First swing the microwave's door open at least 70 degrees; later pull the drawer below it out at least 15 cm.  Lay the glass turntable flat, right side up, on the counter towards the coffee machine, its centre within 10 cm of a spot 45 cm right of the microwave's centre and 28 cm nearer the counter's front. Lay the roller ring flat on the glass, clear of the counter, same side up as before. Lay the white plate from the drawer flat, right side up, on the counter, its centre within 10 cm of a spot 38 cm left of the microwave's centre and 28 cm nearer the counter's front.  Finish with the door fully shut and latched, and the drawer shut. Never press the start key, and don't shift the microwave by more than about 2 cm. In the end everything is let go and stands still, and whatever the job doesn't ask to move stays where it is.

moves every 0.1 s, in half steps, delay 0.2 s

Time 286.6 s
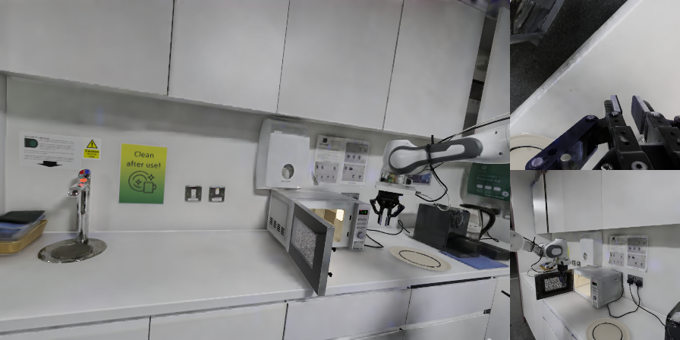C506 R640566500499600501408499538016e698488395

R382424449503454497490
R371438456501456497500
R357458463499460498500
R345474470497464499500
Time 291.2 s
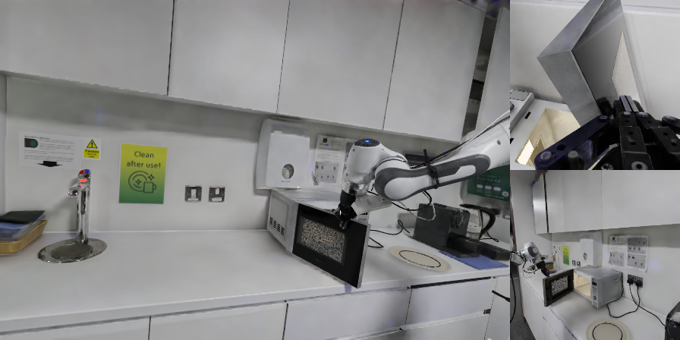C506 R592568480507591542408521468000e691488395

R636504606541448456500
R623502611540444454500
R607500615538442453500
R595498618538442453500
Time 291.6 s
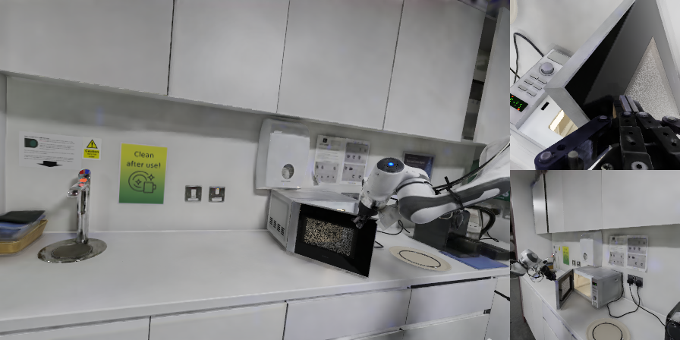C506 R616570496511573567424549458000e701489386

R579498621536442454500
R566496620535444457500
R542496591524460469500
R527500591522466474500
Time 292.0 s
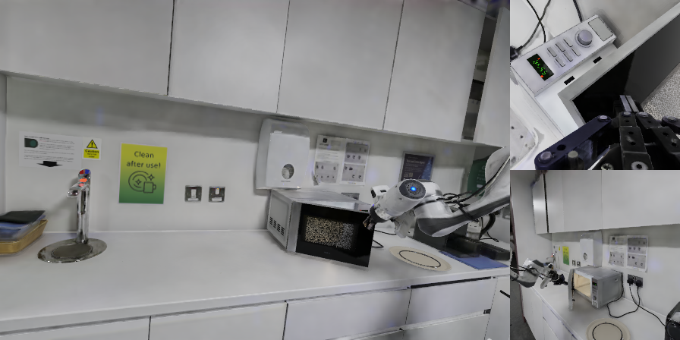C506 R630571513502556583452573452000e702489385

R505494573517476483500
R502492587521472481500
R498490578516480485500
R502492594519476484500
